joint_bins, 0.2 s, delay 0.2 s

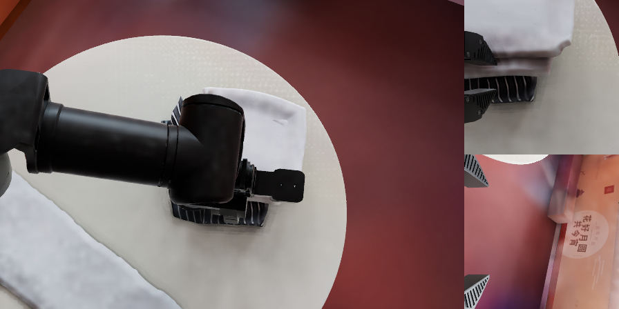R joints 5 -14 -21 -139 12 74 48, 478 -340 176, 77 21 -60, 26 -97 -1, 108. L joints -99 32 -109 -105 76 71 -2, 444 112 86, 20 2 -98, -96 -21 -20, 33. Camera 200 32 957, 35 12 -93, 33 -94 0

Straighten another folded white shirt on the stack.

128 128 128 128 128 128 128 255 124 127 122 128 133 124 130 76
